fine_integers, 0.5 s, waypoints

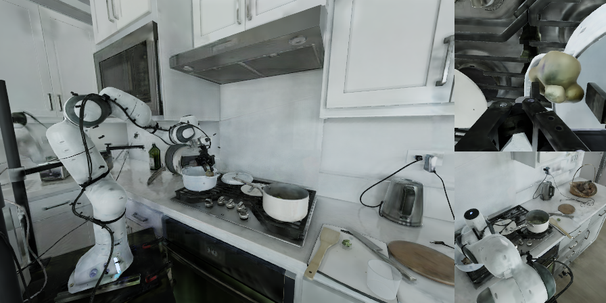R 514 86 178, 34 -4 -94, -36 92 -17, 47. Camera 61 -819 459, 54 83 -16, 84 -55 -1
51430,8568,17847,-5548,27504,-1490,4744

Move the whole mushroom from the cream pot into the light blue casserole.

51792,8821,17688,-5578,27611,-1410,4755
